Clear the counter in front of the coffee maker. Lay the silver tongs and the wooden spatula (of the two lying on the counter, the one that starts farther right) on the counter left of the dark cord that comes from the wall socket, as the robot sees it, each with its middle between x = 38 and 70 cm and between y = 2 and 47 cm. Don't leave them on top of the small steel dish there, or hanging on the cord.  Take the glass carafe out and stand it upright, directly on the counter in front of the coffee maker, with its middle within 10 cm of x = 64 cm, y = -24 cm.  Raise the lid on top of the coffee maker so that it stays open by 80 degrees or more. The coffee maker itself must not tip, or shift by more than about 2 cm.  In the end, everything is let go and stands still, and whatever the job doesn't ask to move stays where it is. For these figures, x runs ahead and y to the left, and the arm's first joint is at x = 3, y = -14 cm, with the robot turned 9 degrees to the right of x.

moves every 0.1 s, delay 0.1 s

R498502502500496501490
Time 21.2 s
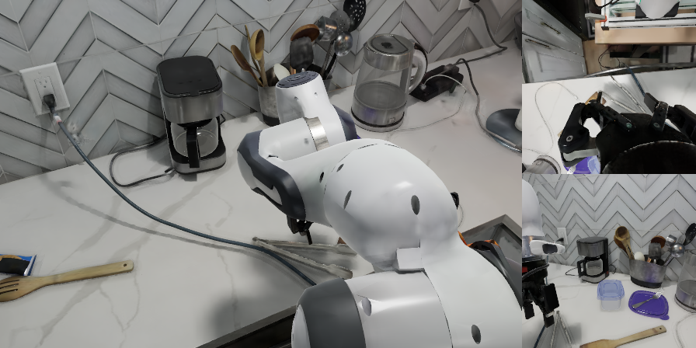C542 R538691413523597489407519468087e538594306

R497503504500492502490
R493507509500483505493
R490510513500475508500
R487514517500468510500
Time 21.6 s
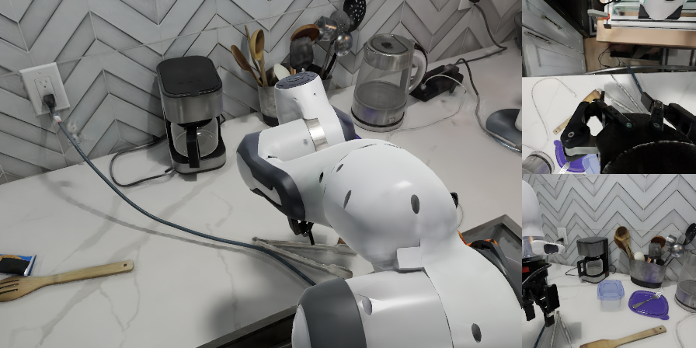C542 R536691415522597491412516456077e538594306

R486516518500464512500
R484517519500462513500
R483517520500461513500
R483516519500463513500
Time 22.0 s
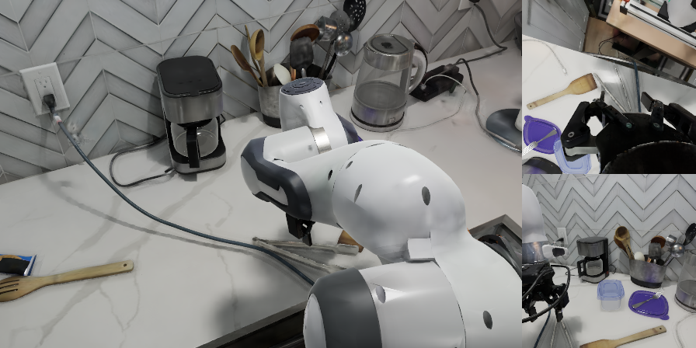C542 R533696420514599497432508427077e541594309

R484515519500465512500
R486513517500470511500
R488511515500474509500
R490508512501480507500
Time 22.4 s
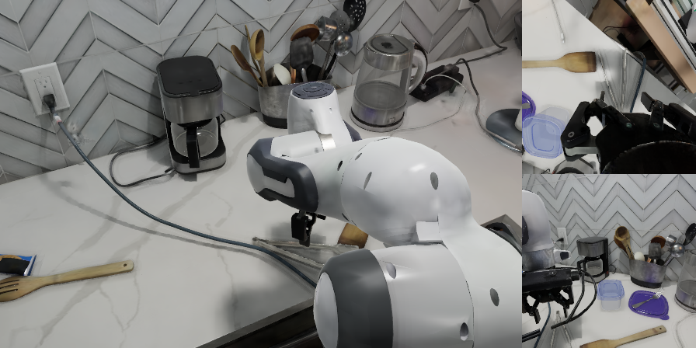C542 R529700424505600499458501409077e543593313

R492504511501485506500
R493501509501491505500
R495500507501495504500
R496498507501497503500
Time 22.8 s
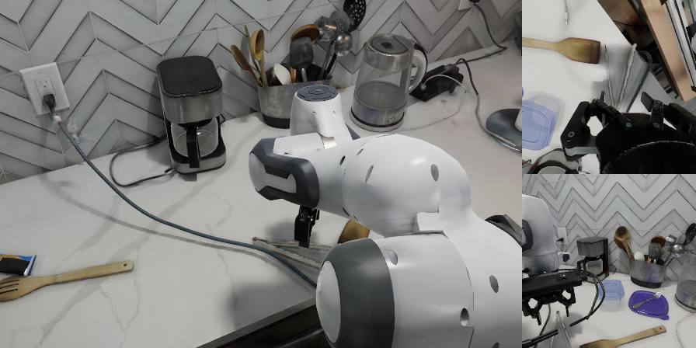C542 R528702425502600499469500405077e543593314

R497498507501498503500
R497498507
R498498506
R499499505
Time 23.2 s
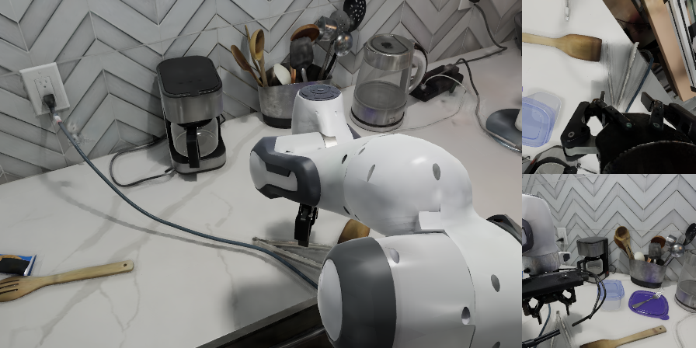C542 R527701426500600500470500404077e543593315

R499500503
hold
hold
hold
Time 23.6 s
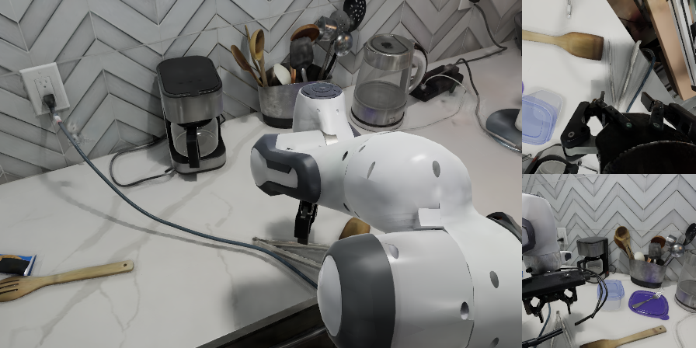C542 R527701427500600500471500404077e543593316

hold
hold
R499509500500501500484
R498518500500502500484
R498528500500502499488
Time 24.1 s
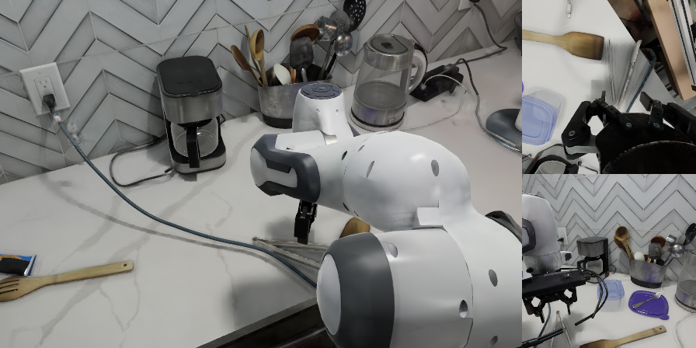C542 R527702427499600500471500404064e543593317

R498536498500503499500
R499539497
R499538496
R499532496
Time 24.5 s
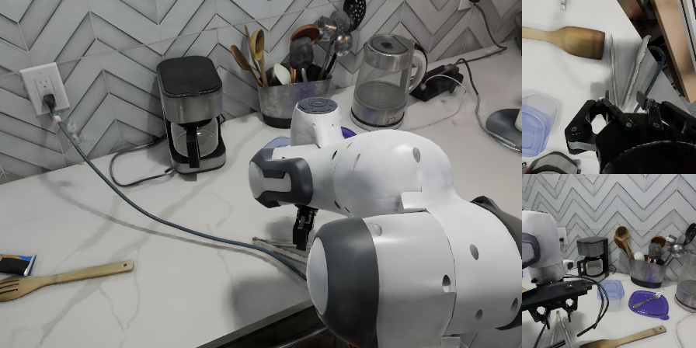C542 R527712428500600500470500405061e541593322

R499526496
R499517496
R499509495
R499505495
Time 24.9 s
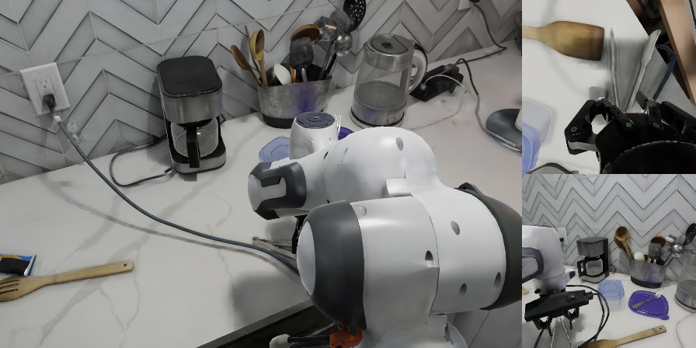C542 R527718428501600500469500405061e539593326

R498503495
R498503495
R498503495
R499502495
R499501495
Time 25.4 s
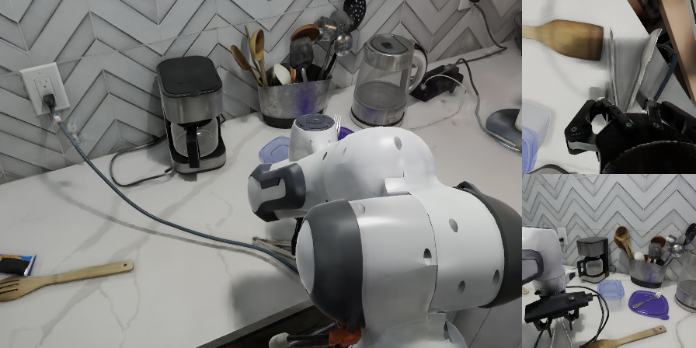C542 R526719428500600500469500405061e539593326

R499499497
R500498498
R500497499
R500497499
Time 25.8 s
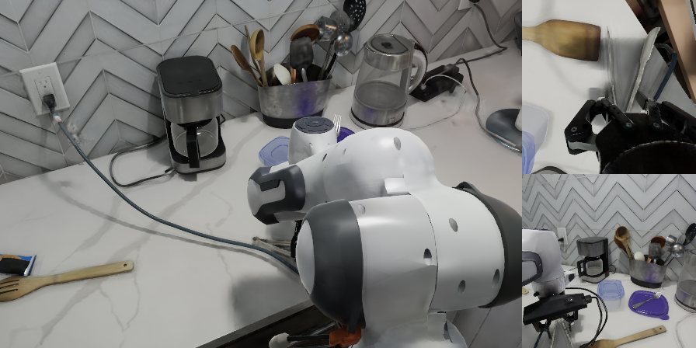C542 R526719427500600500468500405061e539593326

R500498499
hold
hold
hold
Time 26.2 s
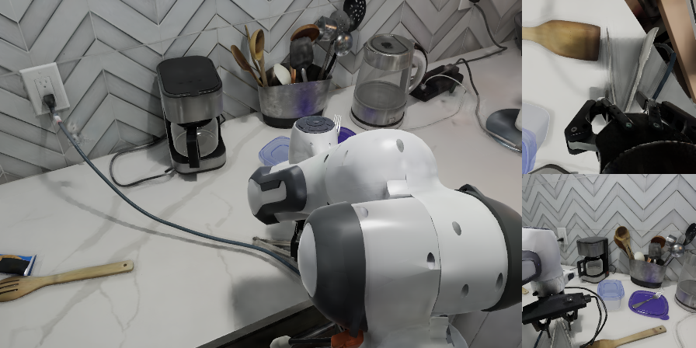C542 R526718427500600500468500405061e540593325

hold
hold
R501500500500500500460
R501500500500500500460
R501500500500499500460
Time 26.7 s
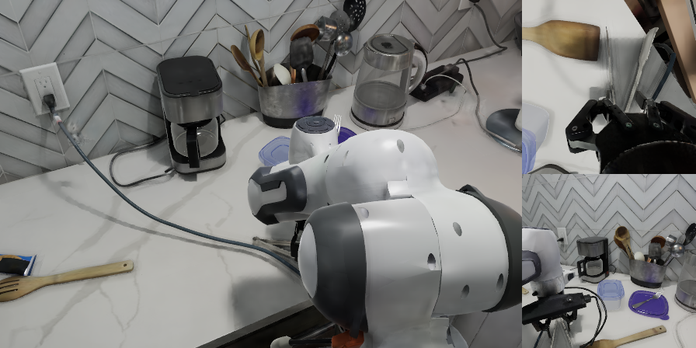C542 R526718427500600500468500405048e540593325

R501500500500499500460
R500500500500499500461
R500501500500499500470
R500501500500499500479
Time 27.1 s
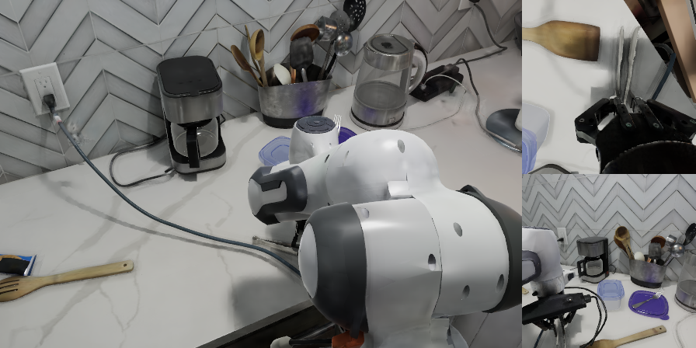C542 R526718427500600500468500405014e540593325

R501501500500499500486
R501501500500499500486
R501501500500499500486
hold
hold
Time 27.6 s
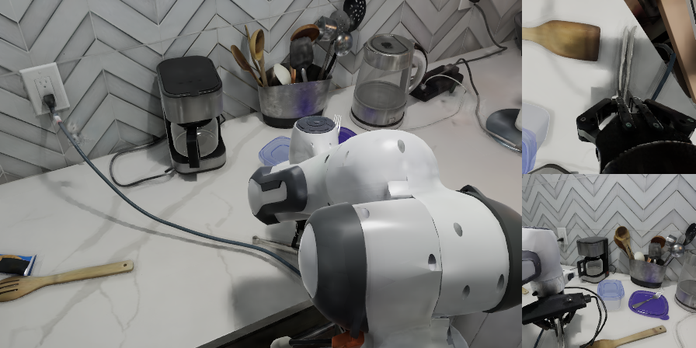C542 R526718427500600500468500405014e540593325

hold
hold
R496492498
R493484496
R483465491
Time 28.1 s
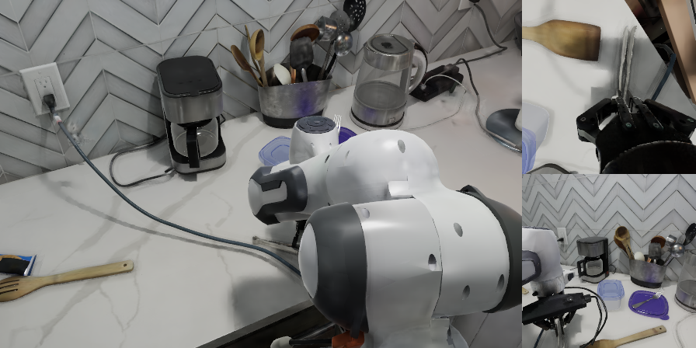C542 R526718427500600501469500405014e540593323

R474446486
R458440477499498499490
R446440470499494499490
R434456463499487498490
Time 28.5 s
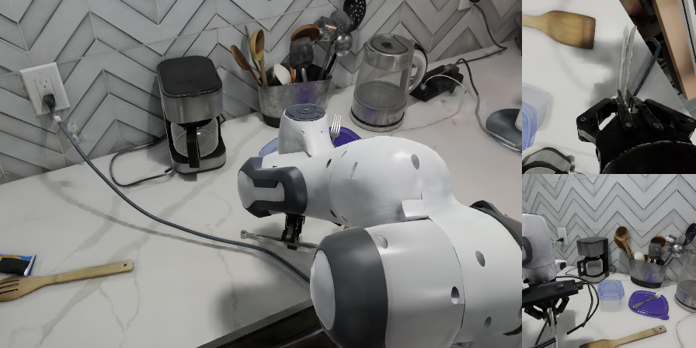C542 R516706423499600501474500404014e543593316

R428472458499481498490
R424485455499479498490
R422494452498478499490
R422497451498478499490
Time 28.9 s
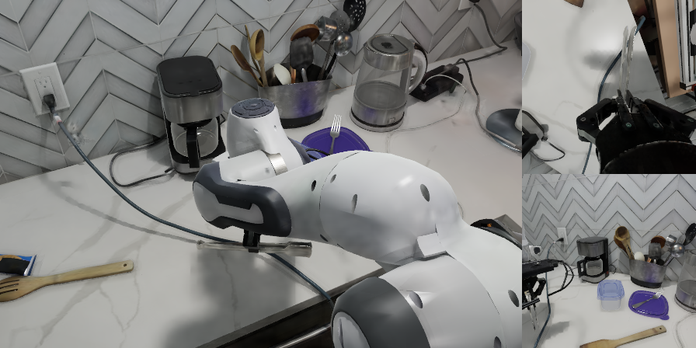C542 R493700411500600502497502400014e545594310

R423497452498477499490
R423496454498477500490
R423497455498476500490
R426499461498474500490
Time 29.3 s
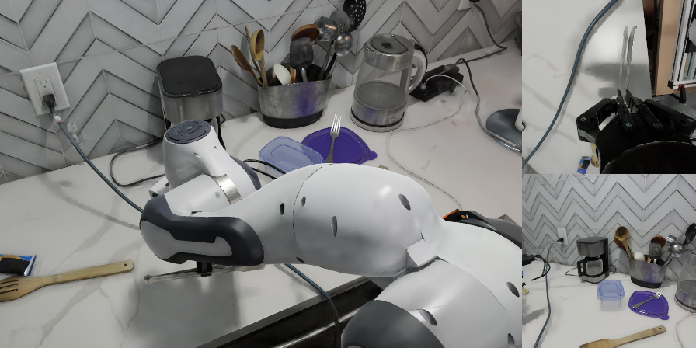C542 R471700396500600502522502402014e545594311

R428502467498472499490
R435511474498480500490
R440521479498489500490
R454531487497496500490
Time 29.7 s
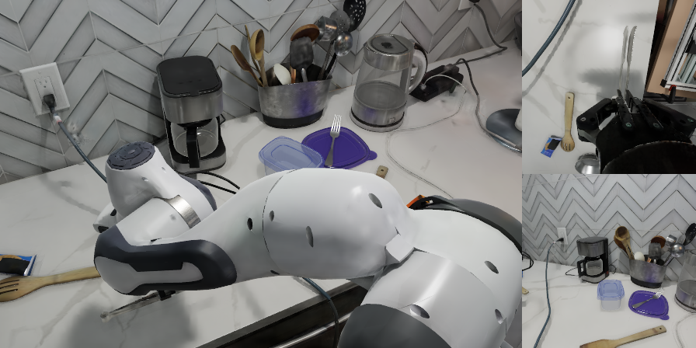C542 R453702385500600502544502410014e541593315

R466537492
R477535497498502500490
R482531499498503500490
R486525498498503500490
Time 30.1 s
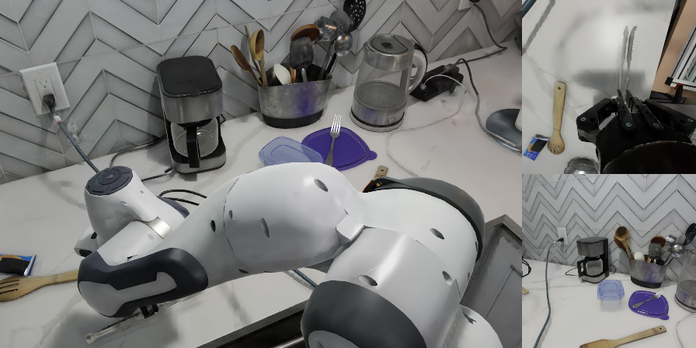C542 R448713384500600501547501412014e534592320

R489520498499503500490
R491513497499503500490
R492507497500503501490
R492502497500503501490
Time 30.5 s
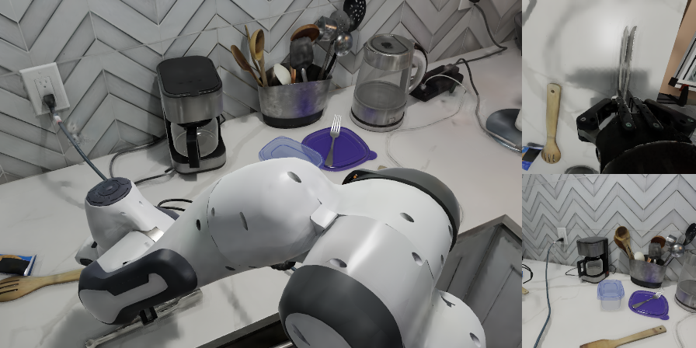C542 R447718384501600500547500412014e530593323

R492500497500503501490
R493500497500503500490
R493500497499504500490
R494500497499503500490
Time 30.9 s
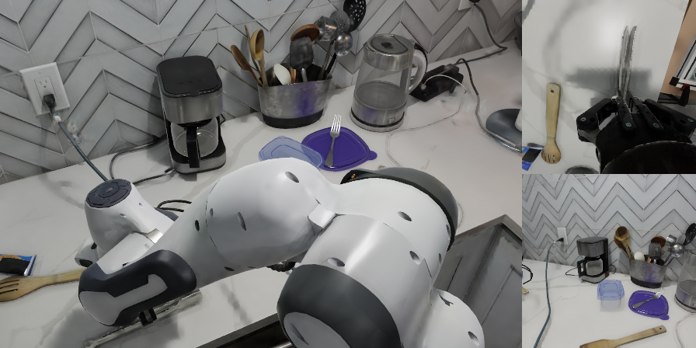C542 R446718383500600500546500411014e530593324

R495500499
R496500501
R497499503
R498499504
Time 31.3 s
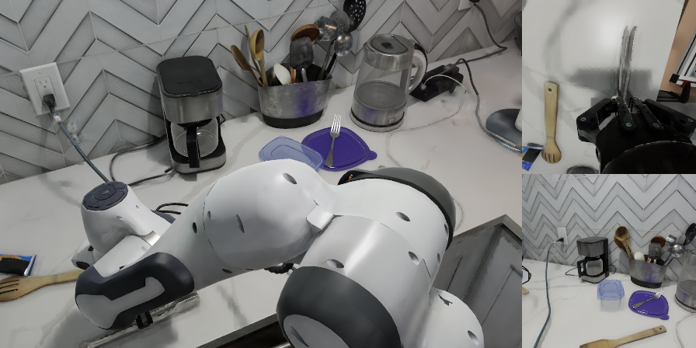C542 R445718382500600500545500411014e529593324

R500500503
hold
hold
hold
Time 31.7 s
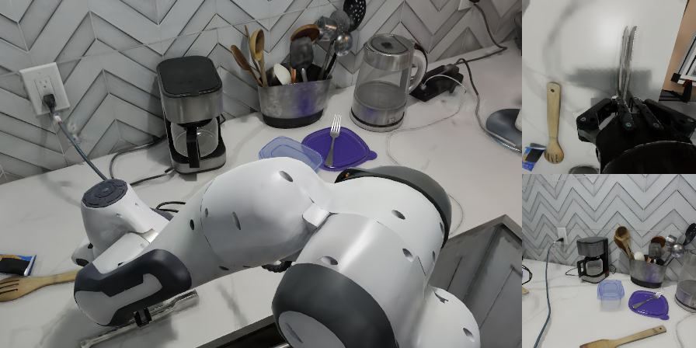C542 R445718383500600500544500410014e529593324

hold
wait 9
R501499499500500500540
R501499499500500500540
R501498500500500500540
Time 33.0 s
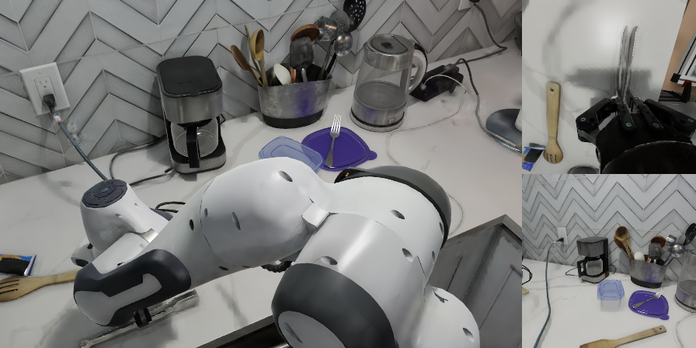C542 R445718383500600499545499410024e529593324

R500498500500500500540
R500497500501500500533
R500497501501500501525
R499487501501500501516
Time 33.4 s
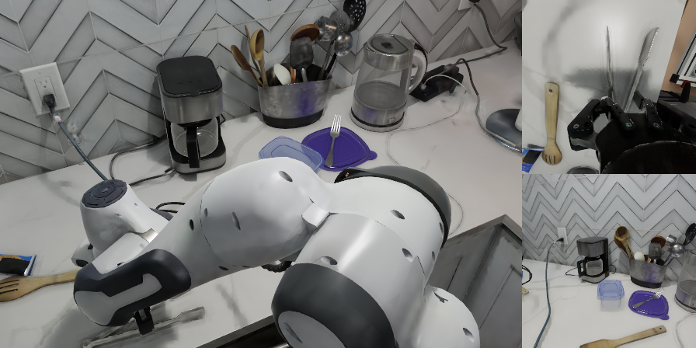C542 R445718383501600499545499411058e529593324

R499478501501500501507
R501458501
R503443501
R516440509500503500500
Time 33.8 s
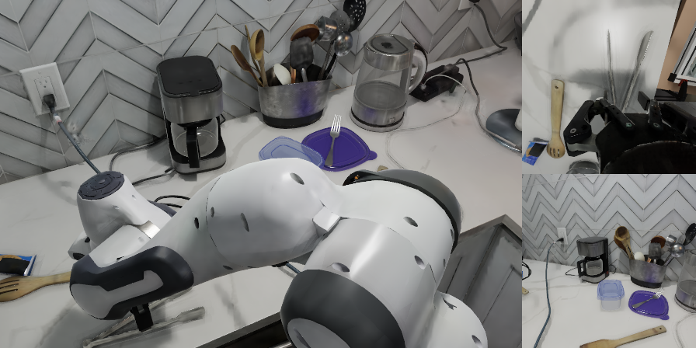C542 R445710383501600500545499411066e533593321

R529444517500505501500
R540462524500519501500
R546478528500531501500
R557492534500541500500
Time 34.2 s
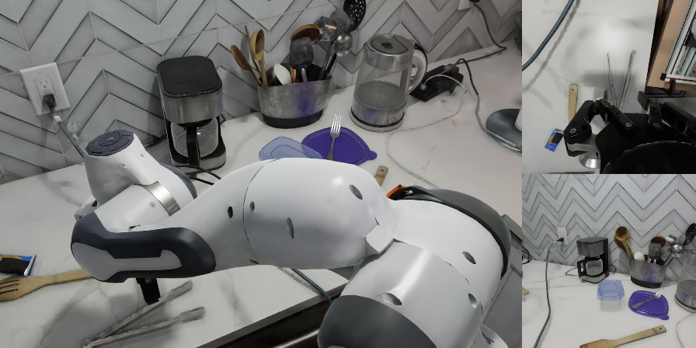C542 R454695390500600500533500405066e540593315

R566501538500546500500
R575505541500548500500
R579505543501549500500
R581504544501549499500
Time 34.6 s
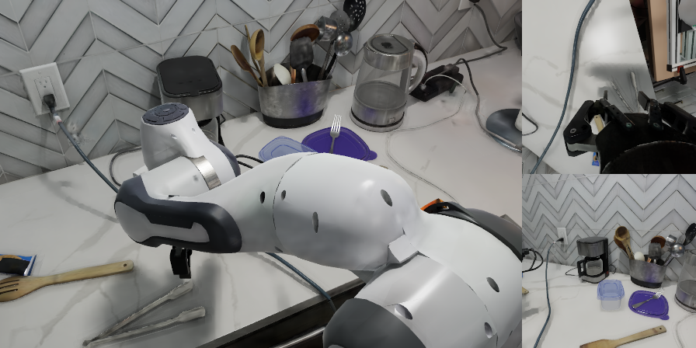C542 R474694403499600498487498401066e542593311

R580503544501548498500
R580504544501548498500
R580504545501548497500
R580504547501549497500
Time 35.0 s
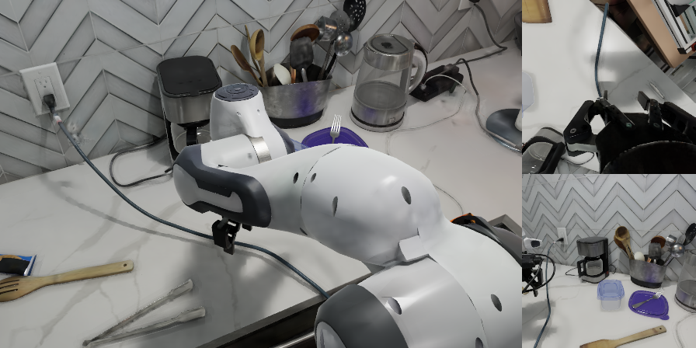C542 R497694416497600499443497418066e541593310

R579504551501549497500
R578505555501548496500
R578507558500548496500
R578508560500548496500
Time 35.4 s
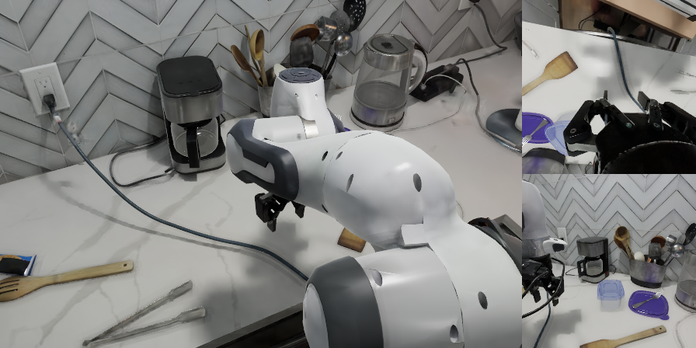C542 R521692428496600500411497454066e539593314

R578509561500549496500
R570511557499548496500
R561512552499548496500
R557516550499540496500
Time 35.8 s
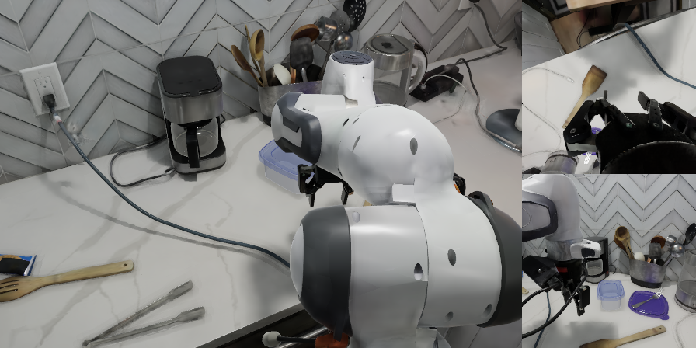C542 R542693441497600500400497500066e538593326

R557520550500533497500
R552524546500527498500
R548527543500525498500
R536525535500521498500
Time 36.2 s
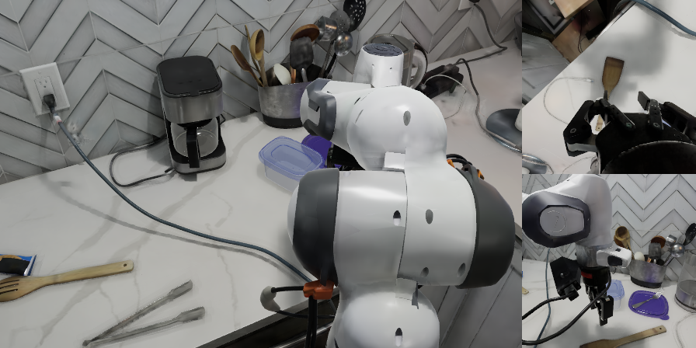C542 R558696451498600499404498529066e538594338

R526522530501517498500
R515516523501511498500
R508511517502507498500
R505508513502505498500
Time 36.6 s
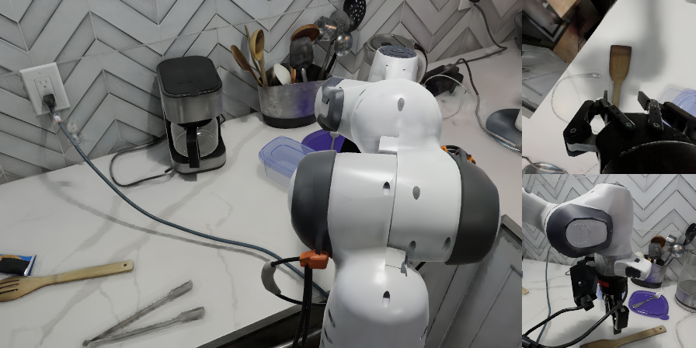C542 R563700455498600498408499539066e538596345

R504507511502504498500
R504507510502504498500
R504507509501503498500
R503507508501502498500
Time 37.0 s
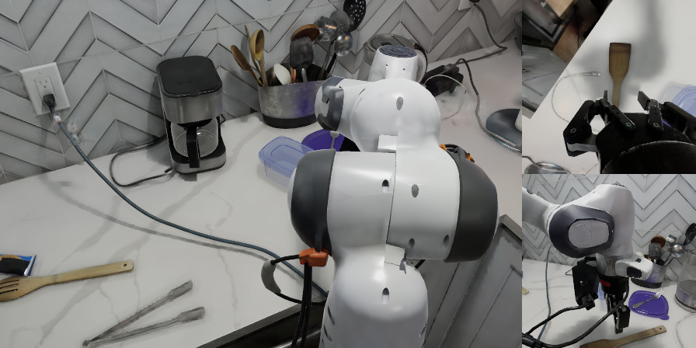C542 R563700457499600500409499541066e538596346

R502506506
R502504504
hold
hold
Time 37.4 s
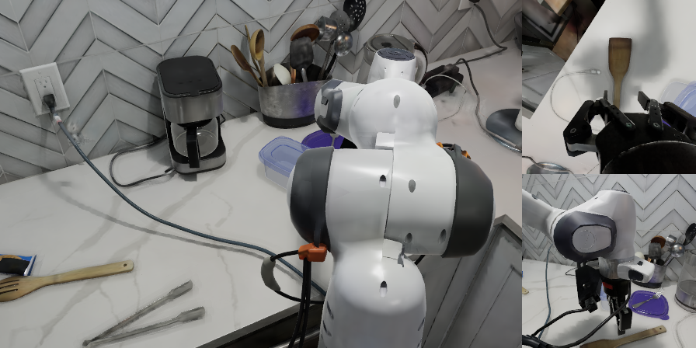C542 R564702458500600500409500542066e538597348

R499498499
R499498498
R500498498
R500499497
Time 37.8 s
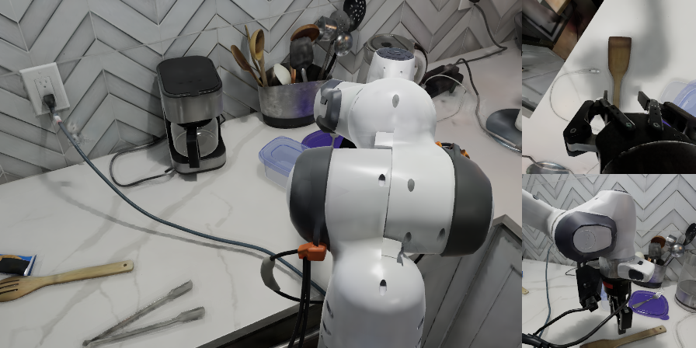C542 R564702459500600500409500542066e538597348

R501499497
R501499497
R501499497
R500499497
R499499498
R499499498
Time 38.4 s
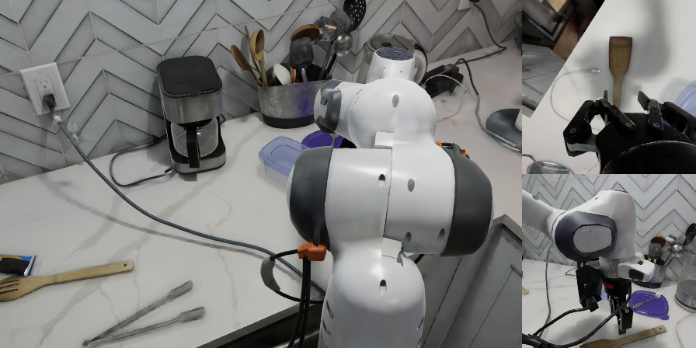C542 R564702459500600500409500542066e538597348

R499499498
R499499498
R499499498
R499500497
R499501497
R499501497
R499501498
hold
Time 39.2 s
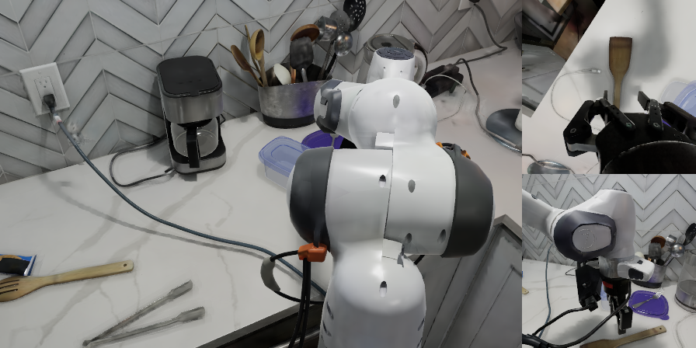C542 R564702458500600500409500542066e538597348

hold
hold
R503508505500501500487
R506517510500501500487
R508528515500500500491
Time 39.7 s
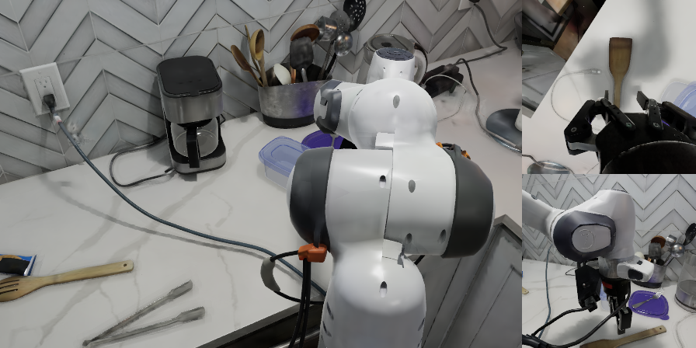C542 R564702458500600500409500542053e538597349

R510538520
R510544520
R509545519
R507539516
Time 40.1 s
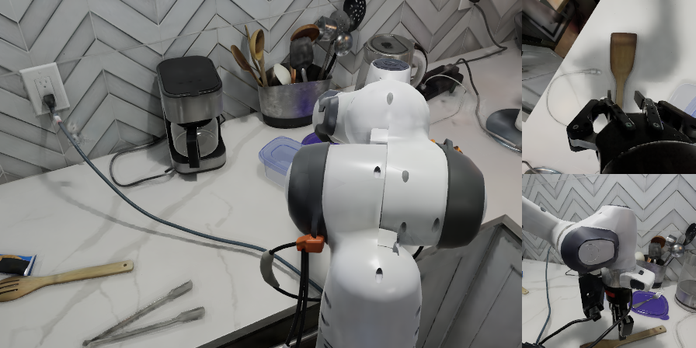C542 R565712460502600498410502543052e537599353

R506533514
R505522512502500502500
R504514511503500503500
R504508510503499503500
